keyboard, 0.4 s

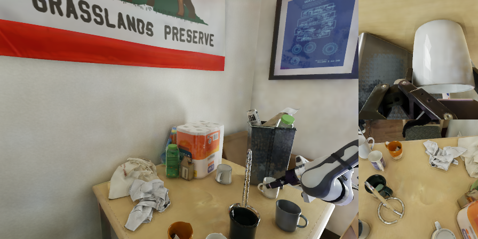R 491 510 818, -40 67 62, -84 0 -54, 77. Camera 573, 0 21 98, 100 -2 0

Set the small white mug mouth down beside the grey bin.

> r1 s2 x39
